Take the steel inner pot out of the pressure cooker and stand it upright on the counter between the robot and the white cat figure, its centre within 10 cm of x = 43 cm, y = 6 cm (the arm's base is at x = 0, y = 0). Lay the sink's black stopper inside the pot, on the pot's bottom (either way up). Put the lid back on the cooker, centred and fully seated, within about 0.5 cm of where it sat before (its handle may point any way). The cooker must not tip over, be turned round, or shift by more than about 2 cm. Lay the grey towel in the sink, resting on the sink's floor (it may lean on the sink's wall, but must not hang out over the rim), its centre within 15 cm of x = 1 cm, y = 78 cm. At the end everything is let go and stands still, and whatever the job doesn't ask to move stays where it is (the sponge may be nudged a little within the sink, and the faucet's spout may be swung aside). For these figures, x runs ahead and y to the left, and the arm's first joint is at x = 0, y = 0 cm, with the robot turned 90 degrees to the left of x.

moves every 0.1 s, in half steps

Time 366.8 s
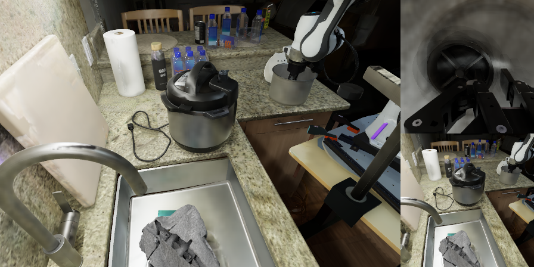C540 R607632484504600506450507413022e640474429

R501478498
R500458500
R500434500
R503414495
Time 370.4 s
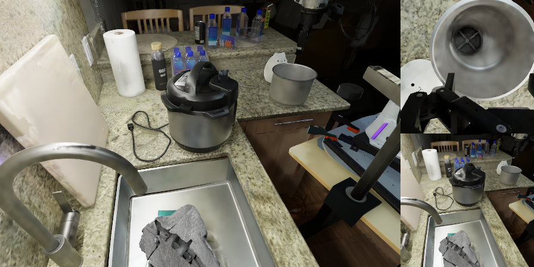C540 R607583484504600506451507413084e667462395

done
